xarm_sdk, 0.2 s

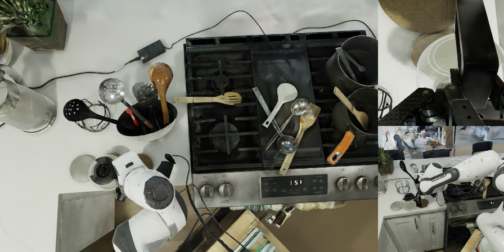R 587 48 105, 41 27 -87, -51 86 2, 27. Camera 422 -114 942, 16 -15 -98, -69 -73 0
arm.set_servo_cartesian([587.4, 47.7, 104.9, 178.4, 29.7, -150.0])
arm.set_gripper_position(272)

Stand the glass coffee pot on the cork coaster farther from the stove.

arm.set_servo_cartesian([595.8, 31.2, 121.5, 180.1, 31.2, -150.6])
arm.set_gripper_position(4)
